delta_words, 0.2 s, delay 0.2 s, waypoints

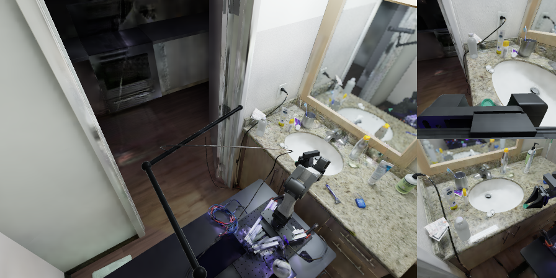R 556 1118 872, -21 35 91, 97 1 23, 27. Camera 1185, 0 72 70, 100 0 0

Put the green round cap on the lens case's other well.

R right 1 down 1 away 2 tipaway 0 close 6
